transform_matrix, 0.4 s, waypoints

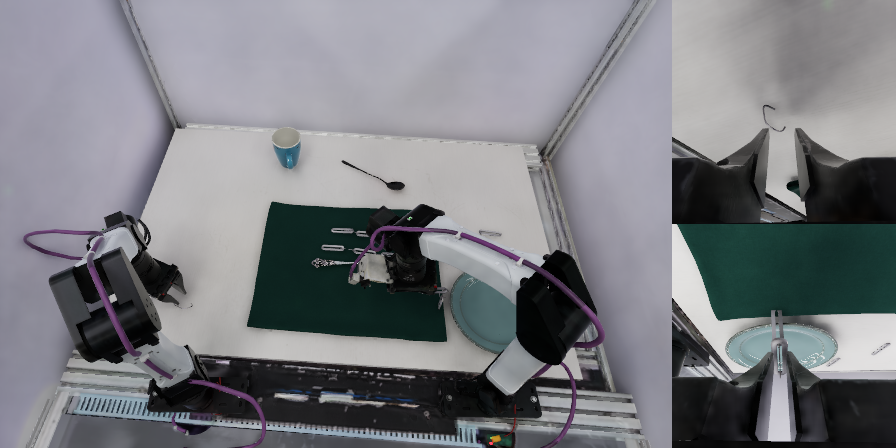R 208 -178 109, 1 -17 -99, 100 -4 2, 12. L 214 398 34, 5 -1 -100, 92 -39 5, 24. Camera -162 28 930, 55 0 -84, 1 -100 1
right matrix: 0.045 0.999 0.014 0.208 0.985 -0.042 -0.167 -0.178 -0.166 0.022 -0.986 0.109; gripper: 0.012
left matrix: 0.388 0.920 0.046 0.214 0.922 -0.388 -0.011 0.398 0.008 0.047 -0.999 0.034; gripper: 0.024

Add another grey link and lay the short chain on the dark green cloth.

right gripper: 0.005
left matrix: 0.388 0.921 -0.013 0.202 0.921 -0.389 -0.009 0.399 -0.014 -0.008 -1.000 0.029; gripper: 0.025
